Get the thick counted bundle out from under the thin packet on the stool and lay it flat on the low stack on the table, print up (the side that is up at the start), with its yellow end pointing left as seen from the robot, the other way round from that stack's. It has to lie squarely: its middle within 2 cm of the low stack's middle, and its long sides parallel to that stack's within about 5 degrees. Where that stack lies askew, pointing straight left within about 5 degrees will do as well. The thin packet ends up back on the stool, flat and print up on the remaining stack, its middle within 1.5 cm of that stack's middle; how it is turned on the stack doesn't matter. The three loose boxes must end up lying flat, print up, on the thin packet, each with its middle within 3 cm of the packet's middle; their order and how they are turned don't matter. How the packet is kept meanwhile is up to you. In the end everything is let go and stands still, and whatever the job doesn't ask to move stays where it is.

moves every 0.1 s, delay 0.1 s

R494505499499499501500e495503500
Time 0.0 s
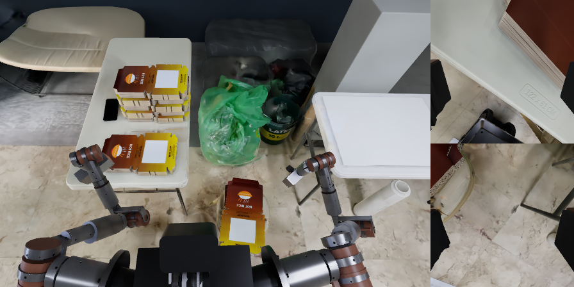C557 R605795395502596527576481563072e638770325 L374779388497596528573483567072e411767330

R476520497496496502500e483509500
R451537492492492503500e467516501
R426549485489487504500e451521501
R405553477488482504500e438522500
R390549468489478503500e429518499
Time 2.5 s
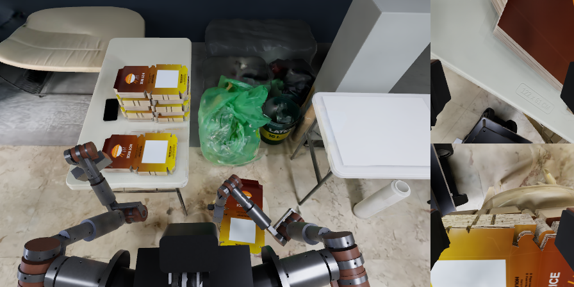C557 R510834359493600500513501599072e578780318 L372774390501596529577480561072e407764335

R497511500 L497487506501505498500
R499509499 L497489505501504498500
R499510499 L496491506502505498500
R499513500500499501500 L496492507502506498500
R500514499 L496492506501506498500e499489511
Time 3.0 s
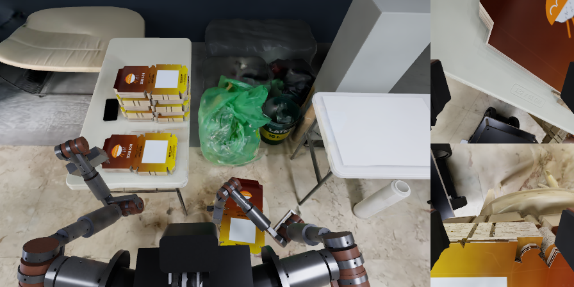C557 R509839359492600501513500599072e579781317 L371769393507595531581477553072e403760340

R500514499 L496492507501506498500e500487511
R500514500 L497492507501506497500
R500511499 L497494505501505498500
R503510499500500501500 L496494506502505498500
R505511499 L496493507502506498500
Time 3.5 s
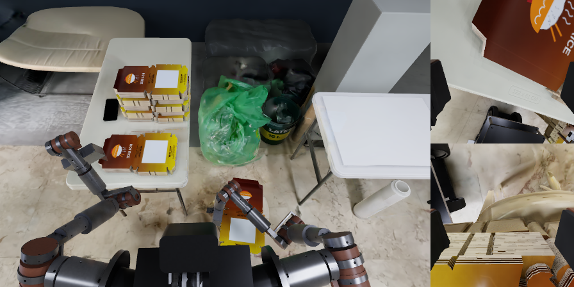C557 R509846359491600500512501599072e579781315 L369766396514594532586472543072e401755344

R507513498 L496492507501507498500e497487511
R507513498 L496493508501507498500e498486511
R507513498 L496493508502506497500
R509507497500499501500 L496494506502506497500
R512502496500497501500 L496495505501506498500
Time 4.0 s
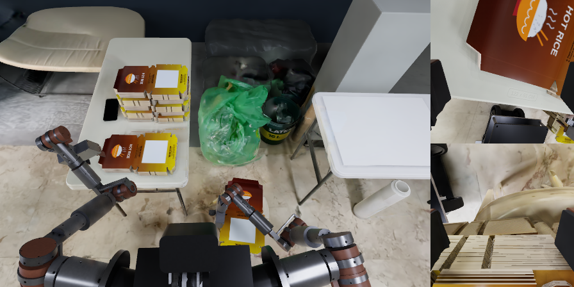C557 R513852357490600500511501599072e584783313 L367762400523592533589467530072e397750349

R514501496500497500500 L496495506501505498500
R515501495500497499500 L497495506501505498500e498489508
R515501495500497499500 L497495505501506498500e499488508
R515501496500497500500 L497494506501505498500
R512501497 L497495505501504499500
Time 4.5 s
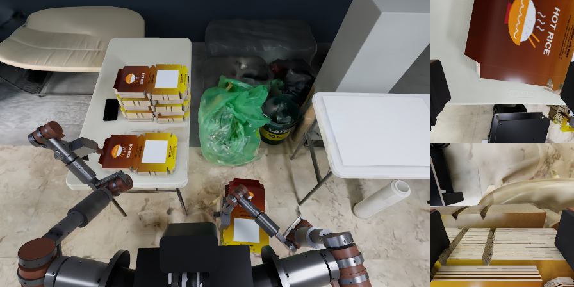C557 R518852356489599500506501600072e590784312 L365760402529590532591464521072e395746352

R513501496500497500500 L497496504501504499500
R514500496500496500500 L497496505501505498500
R515501496500496499500 L497496506501505498500
R515501496500496499500 L497496506501505498500
R515500496500496500500 L497496505501506498500
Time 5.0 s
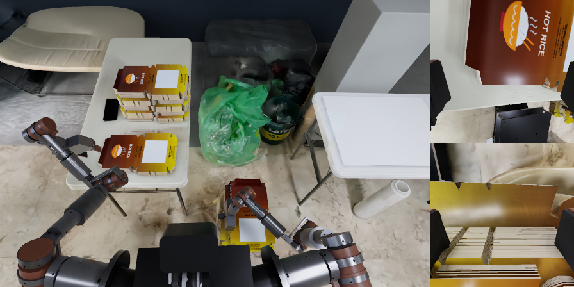C557 R525851354489599499499501600072e597785311 L364758405534589531591461512072e390743354

R515501496500496500500 L496495505501506498500
R513501497500497499500 L497496505501504499500
R500492499 L494489510502509497500
R488483500 L491482515503516494500
R487468500 L488476518504517494500
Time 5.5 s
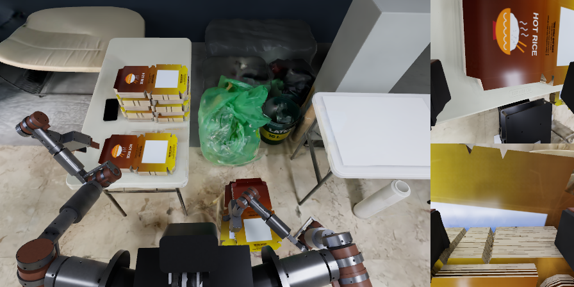C557 R529850352490600498493501600072e601785311 L362754409543586527590456497072e384737357

R490456500 L488473518504517494500
R495472502 L493483510502510496500
R498492502 L497494502
hold
hold
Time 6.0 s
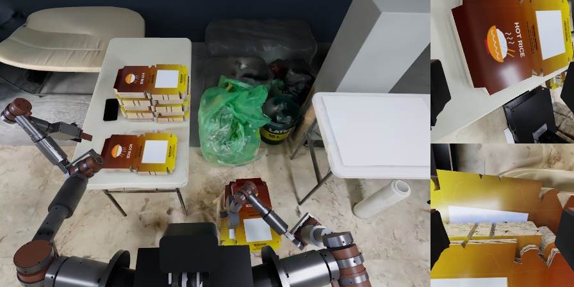C557 R526837352490599499494501600072e600784314 L357746414554581522584451478072e372727361

hold
R520487498498505505500
R541475497496510510500
R551473497495512510500
R551472497495512509500
R551471497495511510500
R551472496494511510500
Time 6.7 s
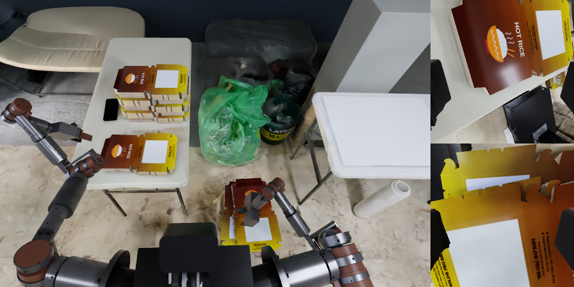C557 R546824352472596493511510599072e620783309 L357746414554581522584451478072e372727361

R551472496494512510500
R550472497495512510500e551484479
R551472497495512509500e549482478
R552472496495512509500
R530484497497507505500
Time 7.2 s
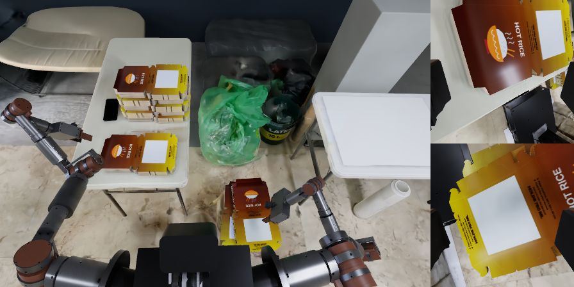C557 R572808351452587491528525593072e644777300 L357746414554581522584451478072e372727361

R509498498
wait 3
R501500501e500500500
R503502504498502502500e498502499
R505505508496505504500e495504497
R508508512494508506500e492506495
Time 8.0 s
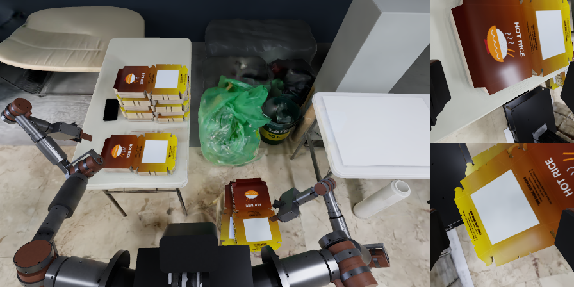C557 R578806352448585491533530589072e648775296 L357746414554581522584451478072e372727361

R511511513492510508500e489508494
R513513514491513510500e487509493
R515516515490515513500e485510491
R518519513489516515500e483510491
R520521510488517516500e481511491
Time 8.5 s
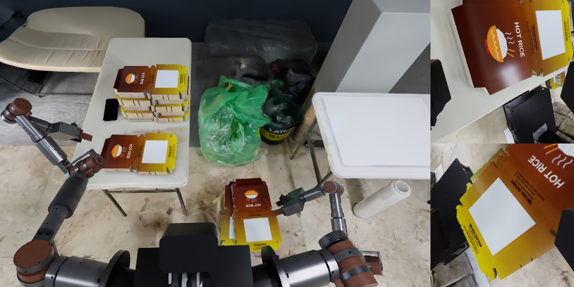C557 R585813360432573491544551574072e642780292 L357746414554581522584451478072e372727361

R521524507488519517500e480511490
R521526503489521518500e479510488
R521529498489521519500e479510488
R520530493489522520500e479509489
R518530489490523520500e478508489
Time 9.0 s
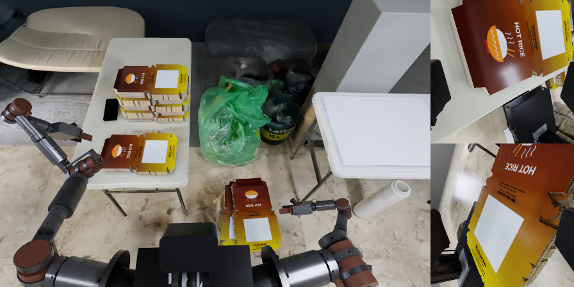C557 R596826362412546507545579542072e631785286 L357746414554581522584451478072e372727361

R516532484490523519500e479507489
R513532481491523519500e480506490
R510530478492522518500e480505490
R507528476492521516500e481505490
R504525476493520514500e483504491
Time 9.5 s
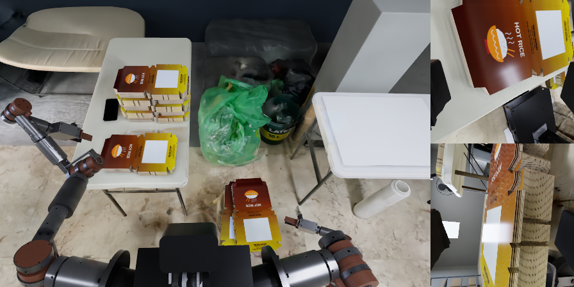C557 R604843353410520539526596511072e621788280 L357746414554581522584451478072e372727361

R501522477494518513500e485503492
R499519479495515511500e488502494
R499515483496512508500e490502495
R499511487497509506500e492501496
R499506492498506503500e495501497
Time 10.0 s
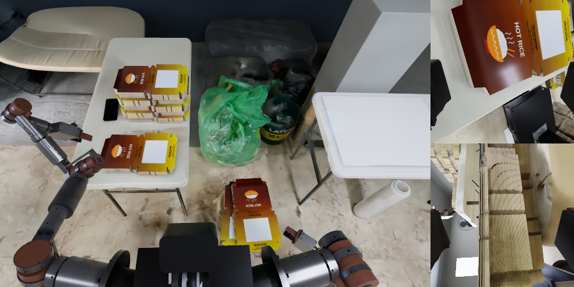C557 R605853342422508562507600495072e615790276 L357746414554581522584451478072e372727361

R499502497e497500498
hold
hold
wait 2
R495500502500500501500
R489500504501500502500
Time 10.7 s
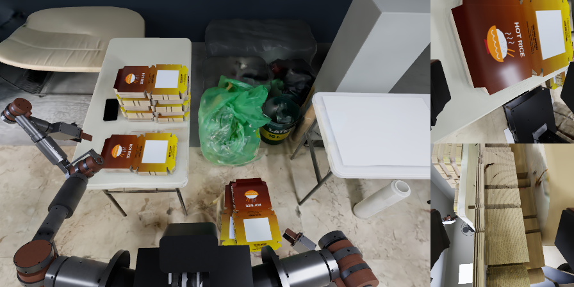C557 R604853341424508564506600495072e613790276 L357746414554581522584451478072e372727361

R486500504
R486500504501500501500
R486500504502500501500
R486500504e497500498
R492499503e500499496
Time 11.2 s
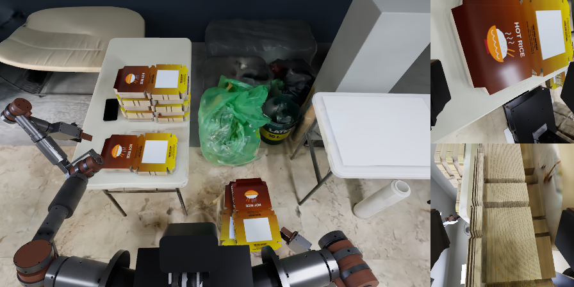C557 R597853344424504565503600497072e609790276 L357746414554581522584451478072e372727361

R491500501501499502500
R488500503
R487499505
R486500504501500501500
R486500504502500502500
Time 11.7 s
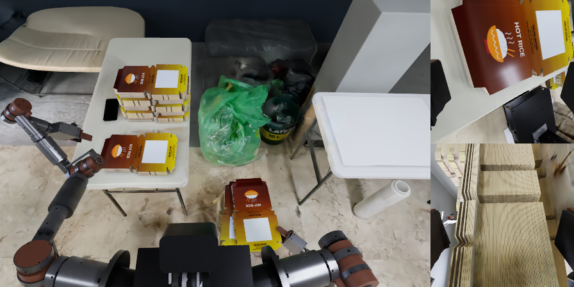C557 R592853344424502564502600498072e607790276 L357746414554581522584451478072e372727361

R486500505
R492500503
R497500500500500501460
R500500500500500500460
R500500500500500500460
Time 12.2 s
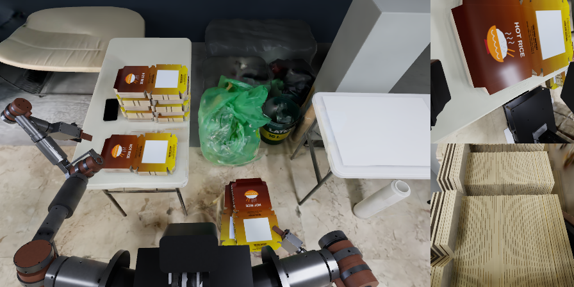C557 R587854345424501565501600500050e604791277 L357746414554581522584451478072e372727361

R500499500500500501460
R500500500500500501460
R500500500500500500460
R500493500
R500486500
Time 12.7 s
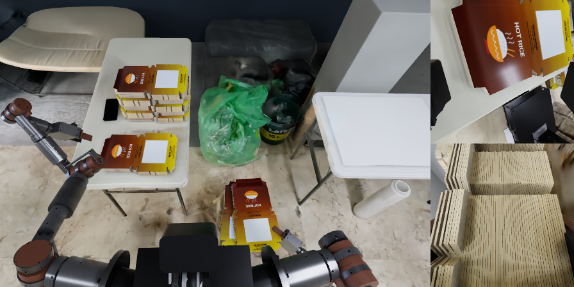C557 R588854345424501564501600499047e603791276 L357746414554581522584451478072e372727361

R499475499
R499466499
R489458502501504500490
R478453506501508500490
R469453508501508499490e450483463
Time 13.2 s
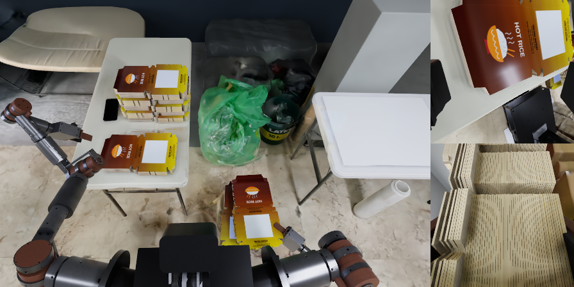C557 R584835347427502569500600498046e588787262 L357746414554581522584451478072e372727361

R464456509501506499490e458481465
R461457508501503500490
R461459509501503500490
R460459511501503500490
R460459512e493478461
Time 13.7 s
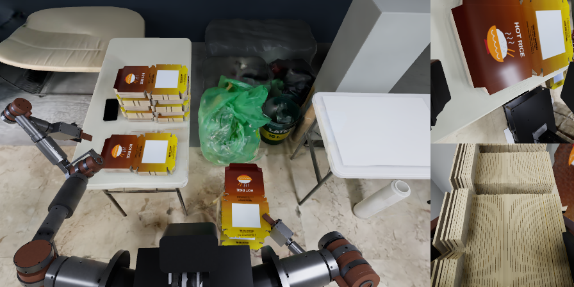C557 R566815351433503574501600497046e568779249 L357746414554581522584451478072e372727361

R458460510501501500490e505480458
R457461509501501500490
R457462509
R457462511501501500490e505486478
R456462511e507489482
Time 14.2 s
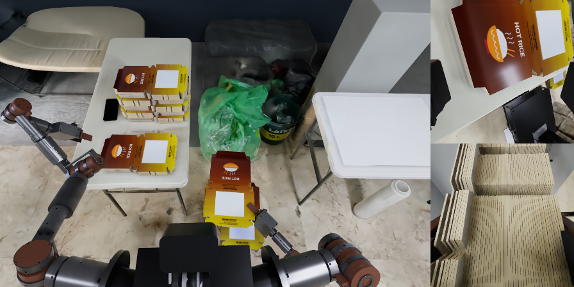C557 R545795358436503576502600497046e566769234 L357746414554581522584451478072e372727361

R455462510501500500490
R455463511
R455463512501501500490e504499498
R454464512e507504503
R453464511
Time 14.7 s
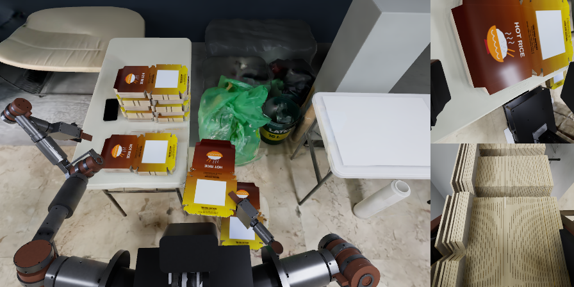C557 R521777364437503578502600497046e567766230 L357746414554581522584451478072e372727361

R453465512
R453465514e500513521
R472478508e504511514
R490492501
hold
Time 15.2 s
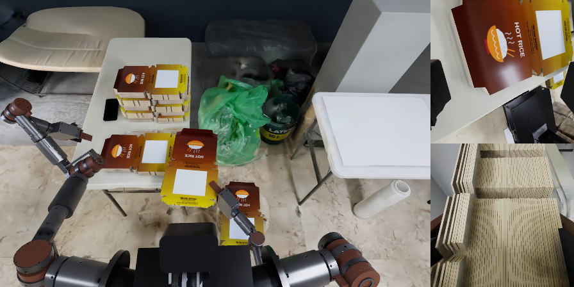C557 R502763368436502577501600498046e566769236 L357746414554581522584451478072e372727361

hold
hold
hold
hold
hold
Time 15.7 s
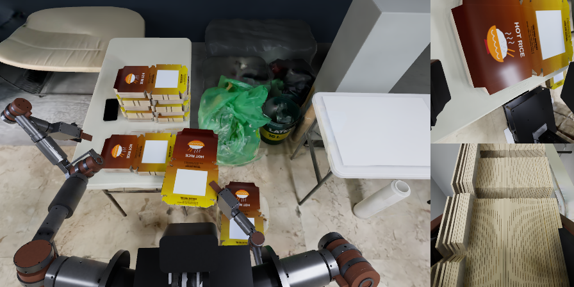C557 R502763368436502577501600498046e566770237 L357746414554581522584451478072e372727361

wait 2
R496499502500501501490e500501502
R486497508500501504490e499505510
R472494513501500506490e499511521
R458493517501500507490e498515531
R446494517500500507490e497516539
R438498513499499504490e497516545
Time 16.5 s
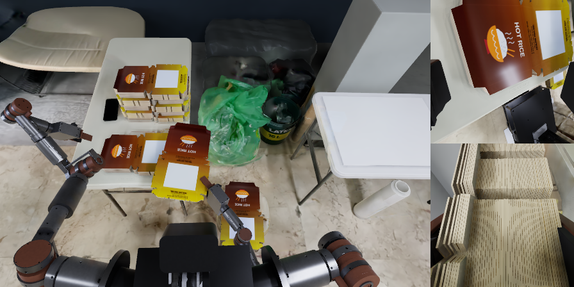C557 R488762374439497579492600498046e565774247 L357746414554581522584451478072e372727361

R434502507500497501490e497514549
R438506504501497497490e497511549
R446510502502498493490e493505544
R457513500500499494490e495503538
R470511499502500494490e498502531
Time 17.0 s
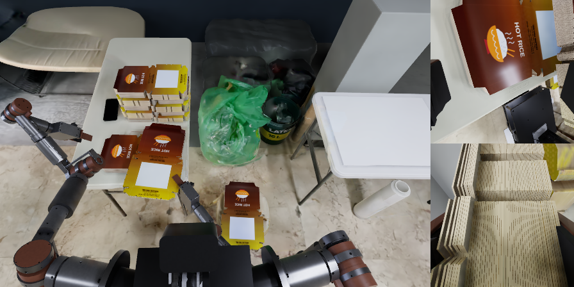C557 R458766376437500578496600497046e563780269 L357746414554581522584451478072e372727361

R483506499502500495490e499501519
R494501501e499500508
R498499501
hold
hold
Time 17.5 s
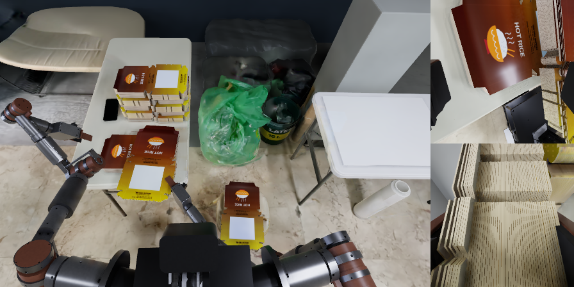C557 R452769376437502578502600499046e562781277 L357746414554581522584451478072e372727361

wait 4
R501506499
R502512499
R502514499e518507521
R502514499e518506523
R501513498
R501514498
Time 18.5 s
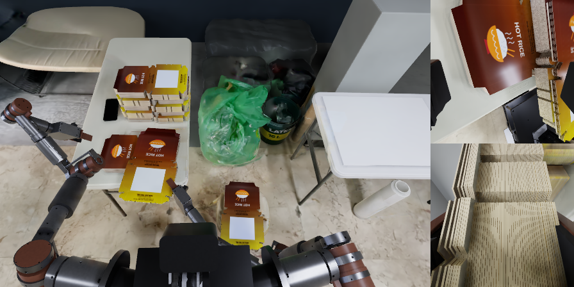C557 R453775375437502578501600499046e568783284 L357746414554581522584451478072e372727361

R501510499
R501508500
R501508500e508501514
R500507501e507501515
R499504501
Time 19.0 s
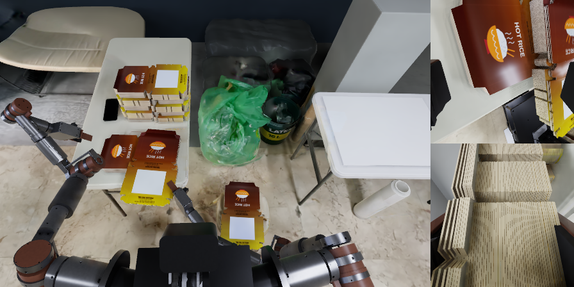C557 R453779375437501577501600499045e571784290 L357746414554581522584451478072e372727361

R500503500500500500528
R501502500500500501528
R501501501500500500519
hold
R501502500
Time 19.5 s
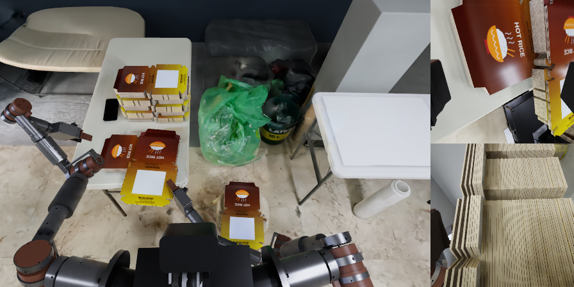C557 R453778375436500577500600500072e572784292 L357746414554581522584451478072e372727361

R501502500
R500501494
R500501488
R500502486
R500502486e505502499
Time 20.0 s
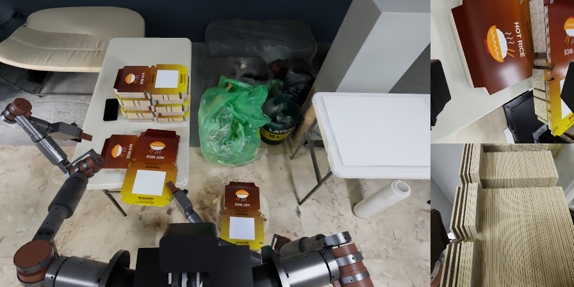C557 R453779372437500577500600499072e572785290 L357746414554581522584451478072e372727361

R500501485e506502500
R499500485500499500500
R499501489
R499501490
R497501488
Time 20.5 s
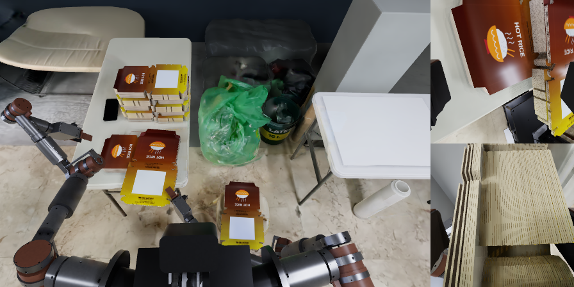C557 R453779365436500577500600499072e574785288 L357746414554581522584451478072e372727361

R496501486
R496501486
R496501486500499500500e502500501
R496500486e502500502
R497500490
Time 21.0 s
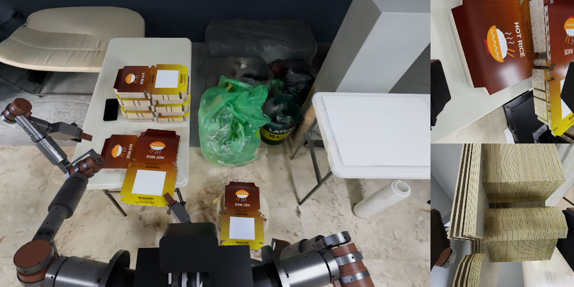C557 R451778358436500577499600499072e574785286 L357746414554581522584451478072e372727361

R497500490
R497500489
R496501489
R496501490
R497500491
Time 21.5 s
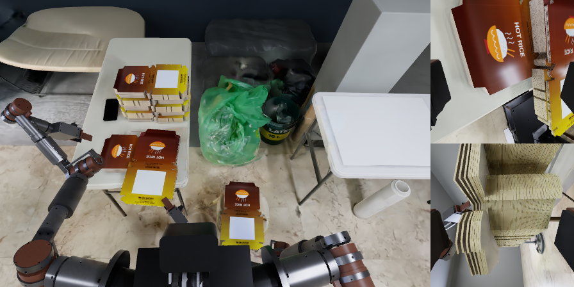C557 R450778353435500576500600500072e573785285 L357746414554581522584451478072e372727361

R498500492e501500504
R498500493e501500505
R497500494
R498501495
R498500495
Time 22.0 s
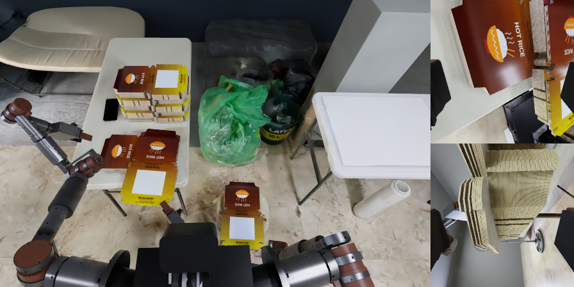C557 R449778349435500576499600500072e573785285 L357746414554581522584451478072e372727361

R498500495
R499500496
R497493498500499500472
R494486499500499500472e495498501
R497490500500500500490
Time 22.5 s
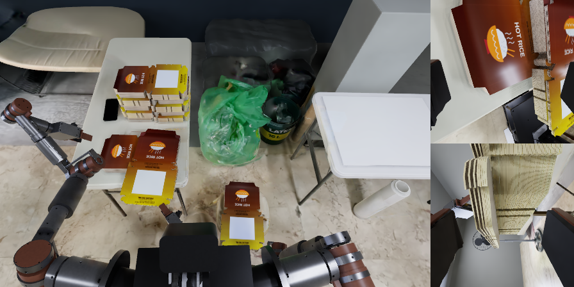C557 R447777347435500576500600500051e572784284 L357746414554581522584451478072e372727361

R499497500
hold
hold
hold
R496498504499500500487
R493497509499500500487
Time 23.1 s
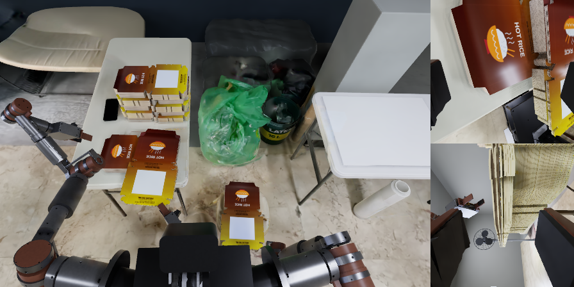C557 R446775347435500576500600499041e571784284 L357746414554581522584451478072e372727361

R492496511500500500495
R495498507
R498498504500500500491
R500500503500500500491e502500510
R501500502500500500473e502500510
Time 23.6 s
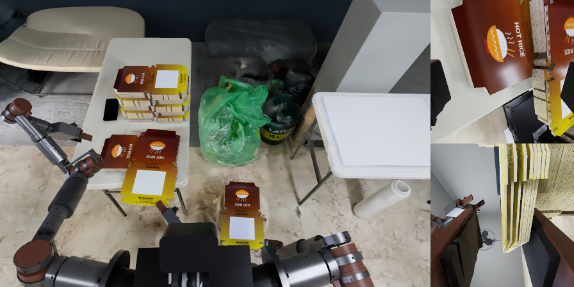C557 R444774350435500576499600499026e568783286 L357746414554581522584451478072e372727361

R500499500501499500475
R500500500500500500489
R500500500500500500490
R500500500500500500490
R500493500
R500486500
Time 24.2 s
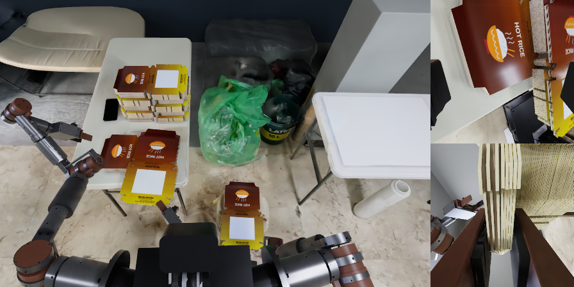C557 R444774351435501576500600499011e568783288 L357746414554581522584451478072e372727361

R511472500
R522461500
R515477500
R504495500e503501503
Re501500506
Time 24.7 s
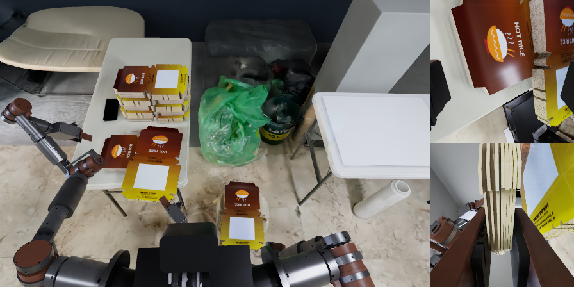C557 R450762351435501576500600498011e570784283 L357746414554581522584451478072e372727361

hold
hold
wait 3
R502500500e504501502
R509502499502499500490e514504508
R519504497504498501490e528507517
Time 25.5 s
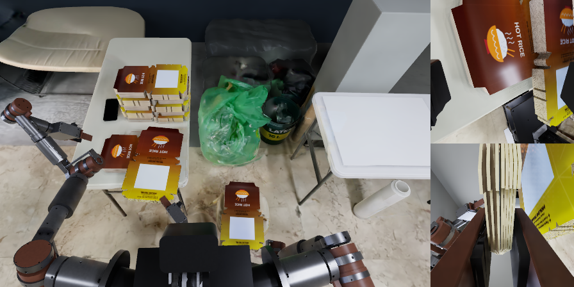C557 R450762351435500576499600499011e573784286 L357746414554581522584451478072e372727361

R530506496505497502490e541508525
R539508496505496501490e553506532
R547510496505495501490e562501538
R554510497505494501490e570494543
R561510498504494500490e575485545
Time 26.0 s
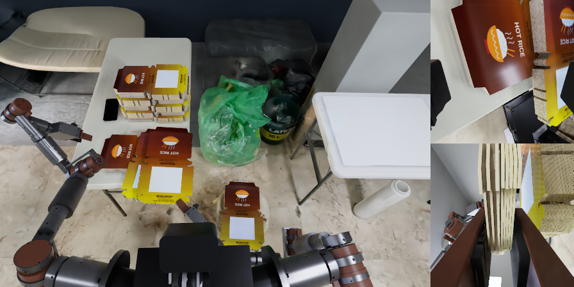C557 R470765349430492571495600507011e597785301 L357746414554581522584451478072e372727361

R566508500503494500490e577475544
R570505502501495500490e578465541
R572502504499496499490e575457536
R570498505497497499490e570451529
R568495506496498499490e564448521
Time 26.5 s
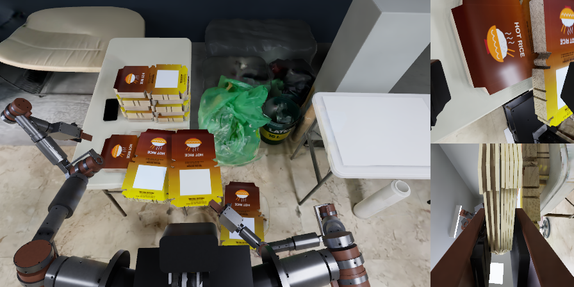C557 R505768351423491564493600506011e635770323 L357746414554581522584451478072e372727361

R562492506496500499490e555448514
R554489507496501499490e545451509
R543488505496501499490e535458504
R533491504498502499490e525468501
R519495503e514482500
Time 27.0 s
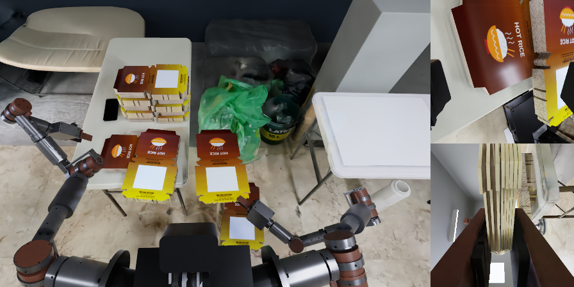C557 R533763354423497564495600498011e659747330 L357746414554581522584451478072e372727361

R507498502e505493500
hold
hold
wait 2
R501502500e500500500
R502509502499501500490e499502500
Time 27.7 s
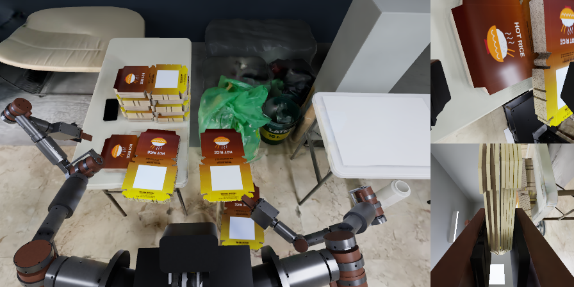C557 R536763354424497565495600498011e662743331 L357746414554581522584451478072e372727361

R504518504499502500490e497504499
R507527506499503499490e496506499
R509535507500503498490e495507499
R511541506500503498490e494509499
R514545505500503498490e493511498
